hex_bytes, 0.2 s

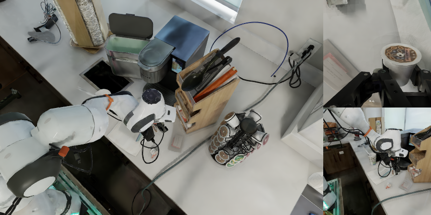R -15 1004 407, 7 100 6, -59 -1 80, 34. Camera 1056, 0 89 46, 100 0 0

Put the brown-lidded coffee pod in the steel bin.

7F4802734800800800FEC
